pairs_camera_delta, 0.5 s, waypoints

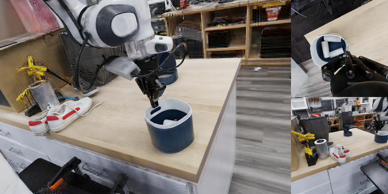R 28 20 635, 22 85 48, -57 -28 77, 3. Camera 431, -21 -86 -47

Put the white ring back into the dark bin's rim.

position x=+0 y=+1 z=+0 rotation rx=-0.2 ry=-0.4 rz=+0.7 grip=+18
